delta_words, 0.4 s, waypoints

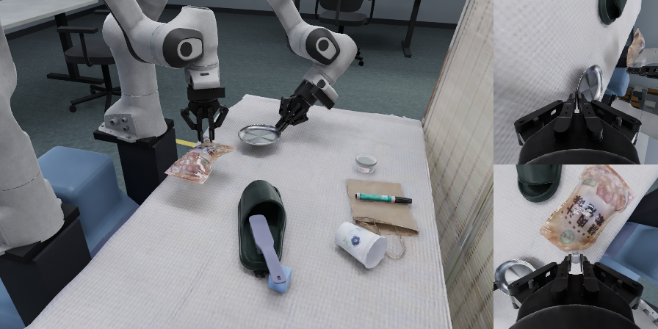R -106 502 919, 2 100 -8, -98 0 -22, 18. L 117 549 1073, -62 73 -30, -66 -69 -30, 4. Camera 607, 1 55 84, 100 -1 0

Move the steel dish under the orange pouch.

R tipaway 0 close 17 L left 59 down 2 near 144 cw 17 close 4
